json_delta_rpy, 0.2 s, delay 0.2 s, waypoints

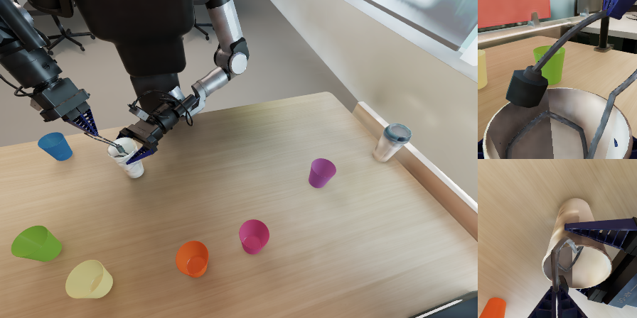R 298 -192 196, 22 22 -95, -83 55 -7, 4. L 318 -154 108, 66 -75 -3, -76 -66 0, 79. Camera 852 62 645, -61 20 -77, 28 96 2

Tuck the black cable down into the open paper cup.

{"right": {"position": {"x": 5.0, "y": 10.7, "z": -13.9}, "rotation": {"roll": -5.8, "pitch": 0.7, "yaw": 14.6}, "grip": 0.00}, "left": {"position": {"x": 0.2, "y": 0.1, "z": 0.3}, "rotation": {"roll": -0.1, "pitch": 0.1, "yaw": 0.3}, "grip": 0.74}}
